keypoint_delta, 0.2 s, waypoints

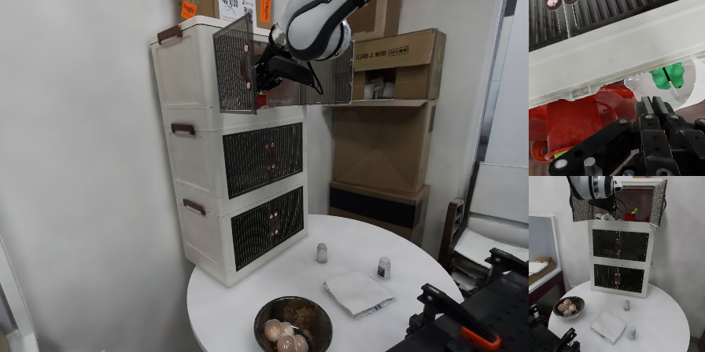R -36 -15 841, -52 68 51, -82 -23 -53, 6. Camera 612, -2 29 96, 100 5 0

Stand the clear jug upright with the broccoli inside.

R506502494496505495484472519
